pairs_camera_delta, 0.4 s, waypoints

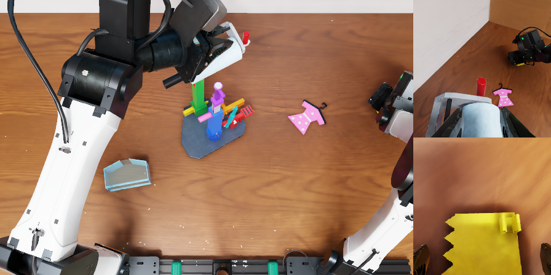R 536 -98 972, 50 -24 83, 73 64 -25, 83. L 25 -165 578, 80 -30 52, 50 82 -30, 27. Camera 909, 0 -33 -94

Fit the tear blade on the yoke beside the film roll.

R: position x=-1 y=-2 z=+3 rotation rx=-0.2 ry=-0.5 rz=-1.4 grip=-1 | L: position x=+0 y=+0 z=+0 grip=-1
